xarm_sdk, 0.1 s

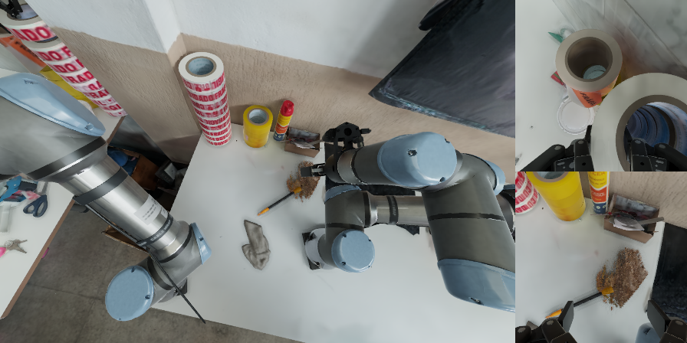R 249 -247 270, 34 0 -94, 0 -100 0, 87. L 776 623 404, 28 20 -94, 58 -82 0, 37. Camera 77 7 751, 37 -12 -92, -15 -99 7
right.set_servo_cartesian([249.1, -247.3, 269.6, 180.0, -19.8, -0.1])
right.set_gripper_position(848)
left.set_servo_cartesian([776.4, 623.1, 404.0, -179.9, -19.8, 35.2])
left.set_gripper_position(363)

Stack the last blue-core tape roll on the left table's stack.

right.set_servo_cartesian([249.1, -247.2, 269.5, 179.9, -19.8, -0.1])
right.set_gripper_position(847)
left.set_servo_cartesian([774.2, 622.8, 391.4, -179.9, -20.0, 35.2])
left.set_gripper_position(0)
